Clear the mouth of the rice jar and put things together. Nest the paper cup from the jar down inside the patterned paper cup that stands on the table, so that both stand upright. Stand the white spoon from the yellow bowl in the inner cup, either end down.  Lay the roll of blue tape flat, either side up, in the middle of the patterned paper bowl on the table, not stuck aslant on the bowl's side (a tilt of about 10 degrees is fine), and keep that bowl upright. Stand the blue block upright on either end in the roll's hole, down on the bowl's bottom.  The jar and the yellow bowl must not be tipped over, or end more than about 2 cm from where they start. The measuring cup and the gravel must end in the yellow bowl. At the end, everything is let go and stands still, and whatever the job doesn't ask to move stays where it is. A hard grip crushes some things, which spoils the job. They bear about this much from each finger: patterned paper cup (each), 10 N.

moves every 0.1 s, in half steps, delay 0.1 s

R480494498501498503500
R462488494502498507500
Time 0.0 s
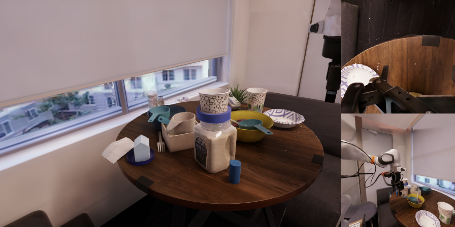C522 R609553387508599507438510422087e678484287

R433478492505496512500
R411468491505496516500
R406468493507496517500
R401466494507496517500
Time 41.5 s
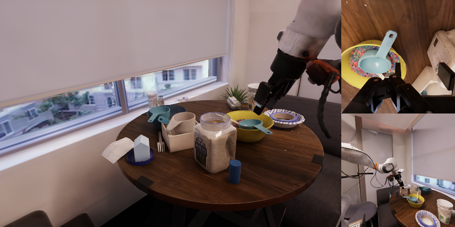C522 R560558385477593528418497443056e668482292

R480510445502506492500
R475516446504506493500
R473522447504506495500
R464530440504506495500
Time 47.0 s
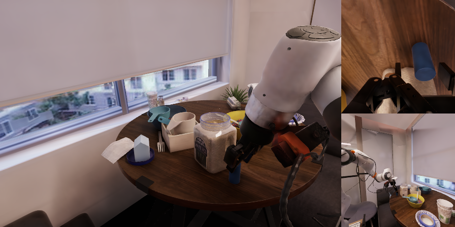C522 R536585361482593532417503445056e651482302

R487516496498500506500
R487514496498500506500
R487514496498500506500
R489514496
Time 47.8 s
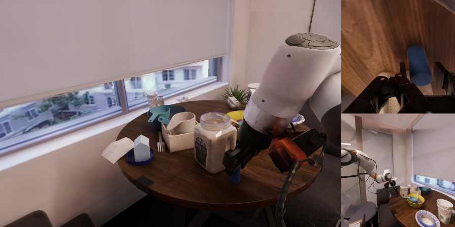C522 R534588360479593531417500445040e650482303

R502496501500500500465
R502496501500500500471
R500496500500500500471
R500496500500500500472
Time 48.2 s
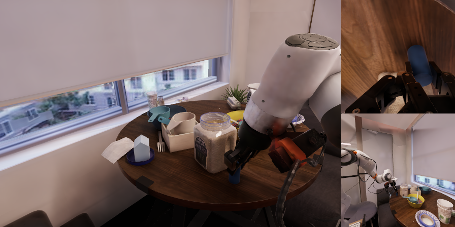C522 R534588360479593531417500445029e650482303

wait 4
R506476494
R511454487
R518416483
R526388479
R531360487
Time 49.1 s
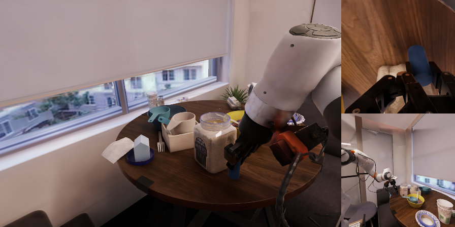C522 R534580360478592532416499446029e654482300

R535346494
R553360523
R569380547497496495490
R578424558495496494490
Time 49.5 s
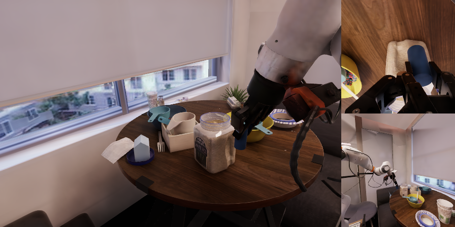C522 R540557364478591534416500446029e661482293

R577458560493496496490
R572482556493496496490
R556496536493496496490
R556502535495496496490
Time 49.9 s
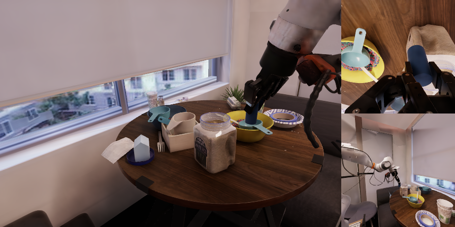C522 R549551375478591534416500446029e666482291

R562502536495496496490
R571500548495496496490
R561500538495496496490
R563500539495496496490
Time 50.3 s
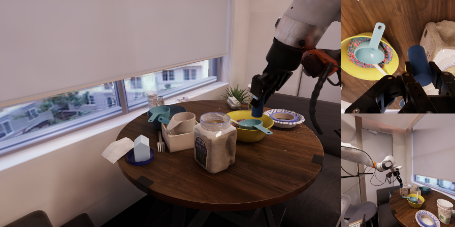C522 R556550383478592533416500446029e667482291

R563502541495496496490
R569502547495496496490
R558504535495496496490
R559502538494496498490
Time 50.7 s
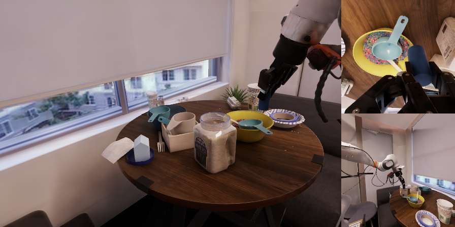C522 R565549392479592534416500446029e669482292

R561502540496496499490
R567500548496496499490
R554502536496496499490
R552504540496494499490
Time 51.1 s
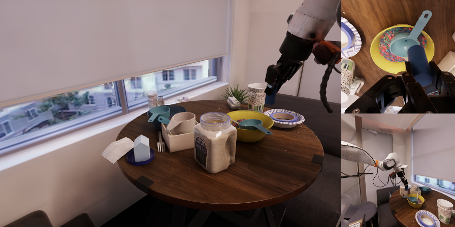C522 R575548402480592534415501447029e670482292

R553506544496494499490
R558508554496494499490
R547508544496496501490
R544516547496496501490
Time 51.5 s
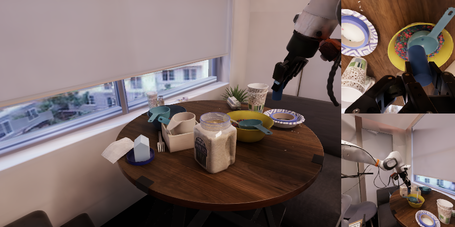C522 R583548408480592533416501446029e671482293

R540524553496496501490
R545532563497494501490
R533530555
R532540556
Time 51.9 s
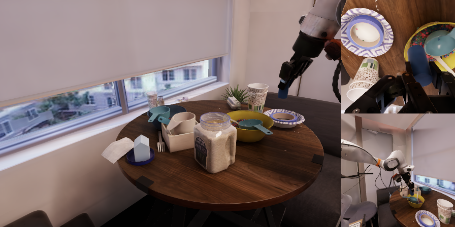C522 R591550416480592533416501446029e671482295

R532546556
R539554563
R530548550
R532552550
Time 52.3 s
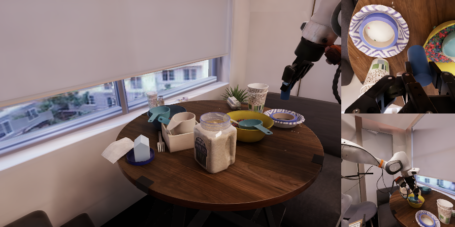C522 R599556425480592533416501446029e669481299

R530554550
R530554550
R530552545
R517540533
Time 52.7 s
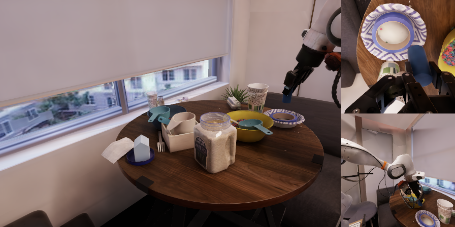C522 R604561431480592532416501446029e668481303

R512534527
R507530523
R507528523
R508526521
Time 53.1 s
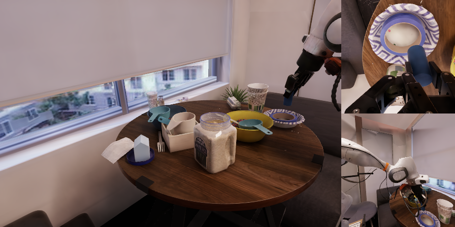C522 R607565435480592532416500446029e667481306

R506524521
R504522520
R504522520
R504522520
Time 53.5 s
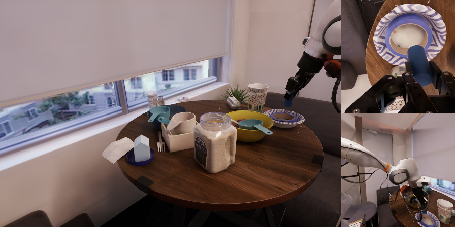C522 R609567437480592532416500446029e666481308

R503518518
R498514514
R494512511
R493510510
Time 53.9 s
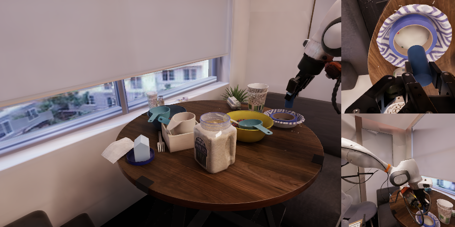C522 R611569438480593532416500446029e666481309

R493508510
R493508510
R495508509
R496506507
